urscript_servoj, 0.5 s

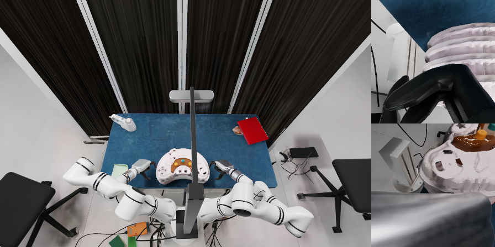R joints -16 -78 48 -117 -13 -5 -96, 253 -170 111, -26 67 -70, 92 39 3, 76, tips -19 81 133, -29 142 144, -35 81 101, -52 80 94, -58 82 63. L joints -33 -59 19 -115 86 63 1, 245 211 111, -22 -63 -75, 93 -36 3, 73, tips 12 79 137, 23 137 149, 29 81 93, 42 77 76, 60 72 74. Camera -174 23 1278, 56 -1 -83, 1 -100 2
servoj([-0.2706, -1.3657, 0.8371, -2.0371, -0.2255, -0.0799, -1.6701]) # right
rq_move(66) # right
set_thumb([-0.019, 0.081, 0.133]) # right
set_index([-0.029, 0.142, 0.144]) # right
set_middle([-0.035, 0.081, 0.101]) # right
set_ring([-0.052, 0.080, 0.094]) # right
set_little([-0.058, 0.082, 0.063]) # right
servoj([-0.5757, -1.0230, 0.3251, -2.0019, 1.4974, 1.1029, 0.0173]) # left
rq_move(68) # left
set_thumb([0.012, 0.079, 0.137]) # left
set_index([0.023, 0.137, 0.149]) # left
set_middle([0.029, 0.081, 0.093]) # left
set_ring([0.042, 0.077, 0.076]) # left
set_little([0.060, 0.072, 0.074]) # left

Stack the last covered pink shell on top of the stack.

servoj([-0.2748, -1.3976, 0.8352, -2.0199, -0.2366, -0.0986, -1.6830]) # right
rq_move(55) # right
servoj([-0.5707, -1.0536, 0.3127, -1.9760, 1.5045, 1.1104, 0.0133]) # left
rq_move(49) # left
set_middle([0.029, 0.081, 0.092]) # left
